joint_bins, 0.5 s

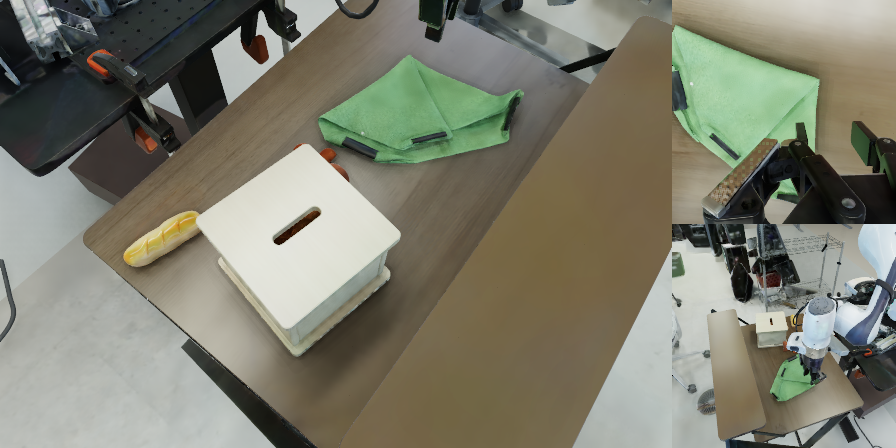R joints 17 38 3 -111 -6 149 12, 571 218 94, -1 -1 -100, -24 97 -1, 45. Camera 820 -266 535, -30 34 -89, 74 67 1

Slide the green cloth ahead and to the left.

129 144 126 135 127 137 129 130
